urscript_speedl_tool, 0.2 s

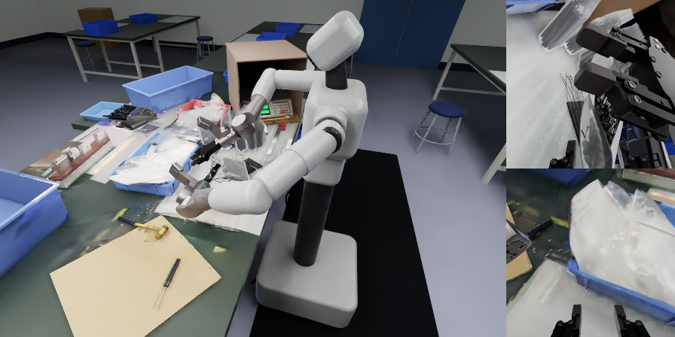R -250 659 924, -82 54 -17, -22 -3 98, 35. L -158 704 910, 22 20 95, 45 -89 8, 44. Camera 818, 0 61 80, 100 0 0

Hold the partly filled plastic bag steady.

speedl(in_tool([0.025, 0.004, -0.006, 0.00, 0.00, 0.00]), a=5) # right
rq_move(128) # right
speedl(in_tool([0.000, 0.000, 0.000, 0.00, 0.00, 0.00]), a=5) # left
rq_move(255) # left
